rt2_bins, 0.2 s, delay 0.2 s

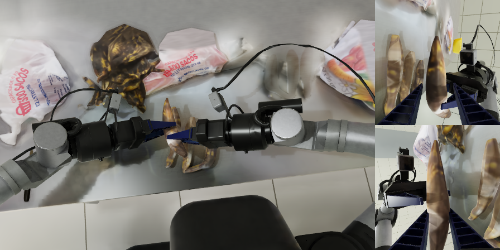R 323 37 119, 19 91 -36, -4 -36 -93, 34. L 350 45 123, 20 -92 -34, 5 -34 94, 56. Camera 142 23 934, 25 -3 -97, -12 -99 0

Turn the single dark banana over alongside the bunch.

0 127 126 128 123 129 126 183 127 134 131 130 127 128 118
